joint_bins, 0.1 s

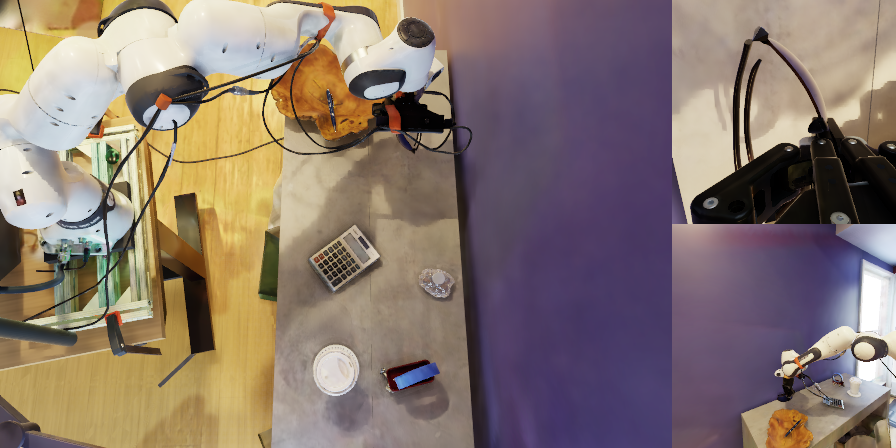R joints 11 47 -5 -79 3 127 -71, 733 85 88, 2 -2 -100, -98 21 -2, 5. Camera 475 -472 1192, 6 29 -95, 98 -18 0

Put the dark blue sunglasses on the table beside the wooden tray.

127 133 129 130 129 131 129 1
